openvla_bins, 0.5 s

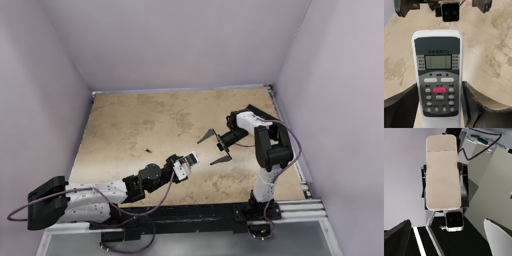R 60 102 848, -86 51 6, 50 85 -15, 94. L -31 150 857, 77 -38 51, 50 86 -11, 54. Camera 945, -2 -56 -83

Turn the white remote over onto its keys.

109 139 127 129 127 126 254 128 128 128 128 128 128 37
